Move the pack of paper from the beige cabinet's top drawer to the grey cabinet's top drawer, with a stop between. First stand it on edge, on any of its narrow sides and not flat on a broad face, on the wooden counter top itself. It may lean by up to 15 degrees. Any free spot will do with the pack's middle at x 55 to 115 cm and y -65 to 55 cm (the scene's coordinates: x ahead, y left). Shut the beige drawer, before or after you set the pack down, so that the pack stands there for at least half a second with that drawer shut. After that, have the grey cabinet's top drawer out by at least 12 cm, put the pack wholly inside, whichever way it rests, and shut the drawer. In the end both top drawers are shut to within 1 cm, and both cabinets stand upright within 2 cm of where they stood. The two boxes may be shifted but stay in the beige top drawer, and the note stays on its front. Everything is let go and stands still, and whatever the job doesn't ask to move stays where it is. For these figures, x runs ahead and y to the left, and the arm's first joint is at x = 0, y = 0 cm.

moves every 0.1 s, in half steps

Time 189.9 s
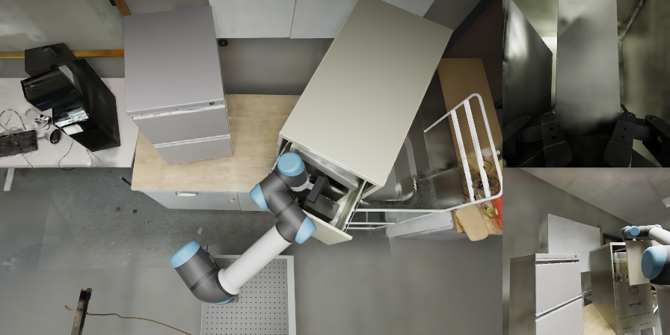C572 R554786307532593482451501413052

R505470508
R508460510499500497490
R508454510
R508456510
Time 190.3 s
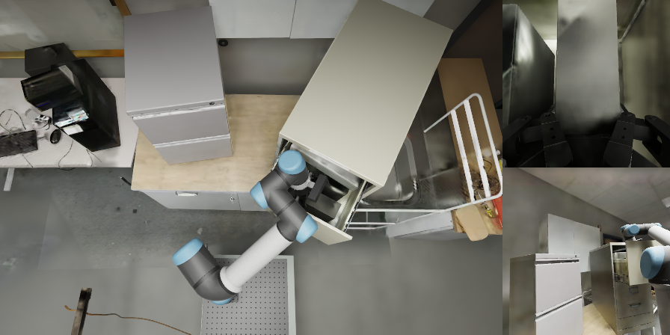C572 R554782307532593482450501413052

R507456511500500496490
R509454513
R509454513499500494490
R509452513
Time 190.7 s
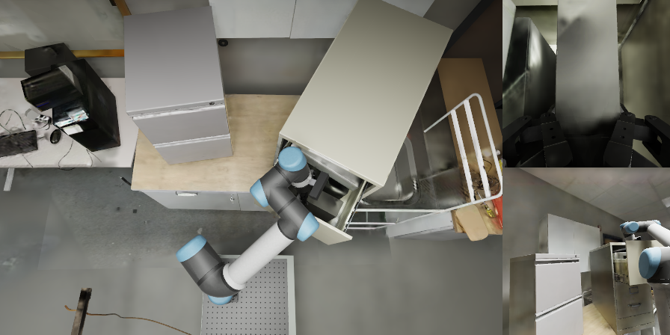C572 R554777308534592482450501413052

R509450513499498494490
R509454513
R507454511500498496490
R505454510502500494490
